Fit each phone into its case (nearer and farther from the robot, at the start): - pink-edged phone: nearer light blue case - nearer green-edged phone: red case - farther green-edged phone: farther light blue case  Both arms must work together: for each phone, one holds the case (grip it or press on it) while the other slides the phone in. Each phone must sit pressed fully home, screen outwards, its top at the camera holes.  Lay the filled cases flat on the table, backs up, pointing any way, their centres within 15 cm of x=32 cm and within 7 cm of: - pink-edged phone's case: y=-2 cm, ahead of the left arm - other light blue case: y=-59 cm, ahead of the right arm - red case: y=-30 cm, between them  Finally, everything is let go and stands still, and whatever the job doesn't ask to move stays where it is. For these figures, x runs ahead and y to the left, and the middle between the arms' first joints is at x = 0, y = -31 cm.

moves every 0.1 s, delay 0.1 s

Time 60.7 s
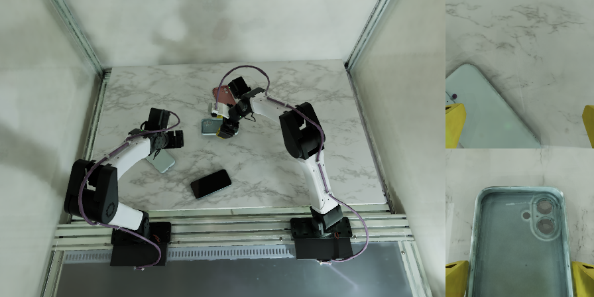C563 R491739397436577498496500600075 L444729378500587549600499500089

R520503471503481504490 L535487520519550496500
R509503481501489504490 L534488517519550494500
R504502485500493504490 L535490514518550493500
R501496491500495504490 L535497510516550492500
R500494493500496504490 L534502508514550490500
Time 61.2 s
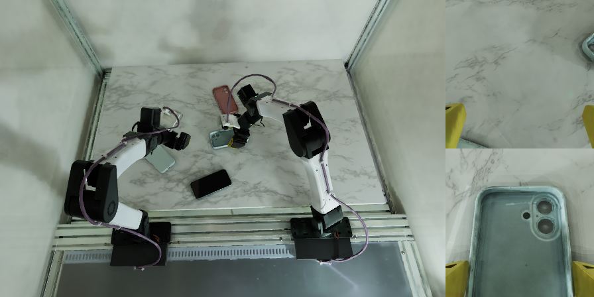C563 R498745388438577486478500598075 L454726382534578553585498448089

R499491495500497504490 L532500511513547489500
R499492495500497504490 L529494516514544487500
R500492495500497504490 L522493518512533489500
R500492495500497504490 L514497515509523492500
R500492495500498503490 L508499507505514494500
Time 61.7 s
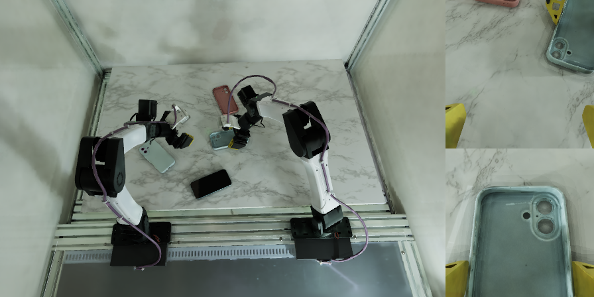C563 R498745388437577485477500597074 L462728387563569537553497415089

R500492497 L505500504503509495500
R499492499 L503500502502506496500
R499492500 L502501502501505497500
R499493501 L501502502501504497500
R500495501 L501502502501504497500
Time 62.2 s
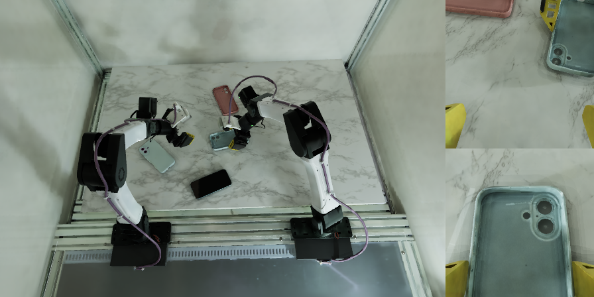C563 R498744387436575484476500597074 L464727388567566534547499412089

R500498501 L500502502500503497500
hold
L501498501
hold
hold
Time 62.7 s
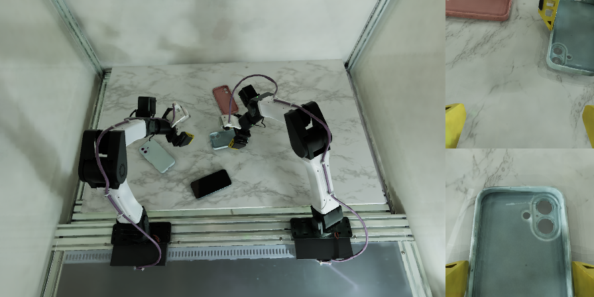C563 R498743387436575485476499597074 L464728389570564532544498410089

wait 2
R500503501
R499505502501500500490
R499509502
R500514501
R501515499
R502516498498500499504
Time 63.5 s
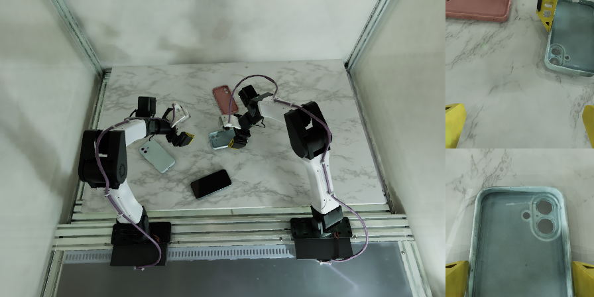C563 R498743387435575485476498597074 L464728389570564532544498410089

R501514499498500499517
R501512499499500499516
R501512499499500499511
R501512499
R501512499
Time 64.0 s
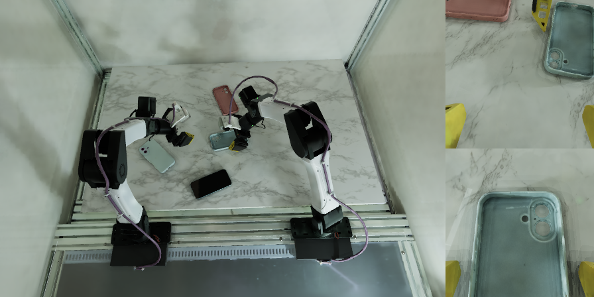C563 R498743387435575486476497597090 L464728389570564532544498410089

R501512498
R503505494495500498500 L502500500
R506496489493500496500 L504499499501501501500
R505477491494500497500 L519502492502505500500
R504458493495500497500 L534504486503510500500
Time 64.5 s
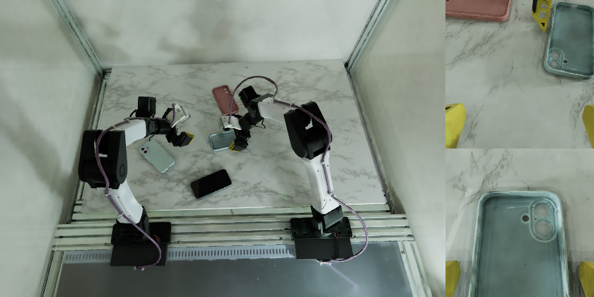C563 R498744386436575485476499597090 L464728389570564532544498410089

R503452505500502500500 L548511477502514500500
R504452514504503503500 L553517472501516500500
R521464525503510505500 L538517479500511501500
R537475535501515505500 L522515487499507501500
R553483544500520506500 L508510496
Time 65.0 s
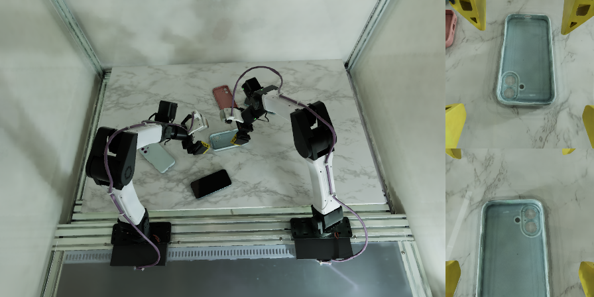C563 R502734391434574488480498598090 L482731380575564518526497403089

R560486549500524506500 L502507500
R560487549500525507500 L500506502
R557487550500524508500 L500505502
R556488551501524508500 L500505502
R556491553501524508500 L500505502
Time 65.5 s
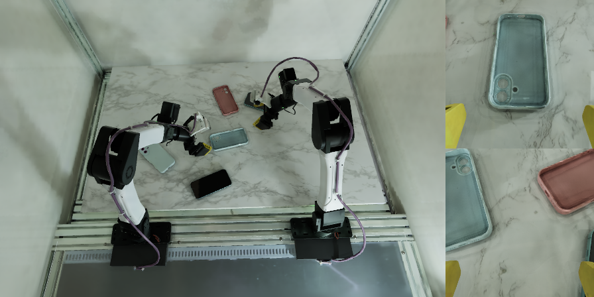C563 R529733411429570509512499599090 L483732379575564517525497403089

R548495549502521506500 L500505502
R540500542501517505500 L500504501
R521502526500510504500 L499503500
R507501516500505503500 L499502499
R498498509500502503500
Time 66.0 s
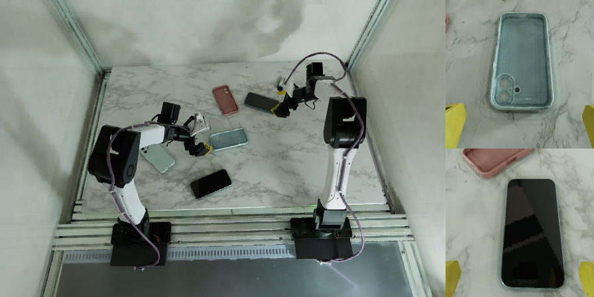C563 R550733425431567528536498593090 L483733379575564517525498403089

R496498508
R496498508
R496499507
R496499507
R496499507
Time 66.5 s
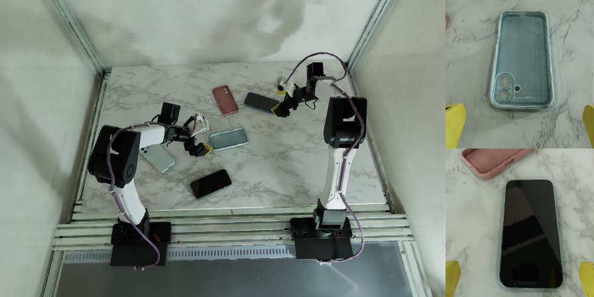C563 R550732425430566528536499593090 L482733379574564518525498403089

R497499506
R497500504
R497500501
R498500500
R498500500
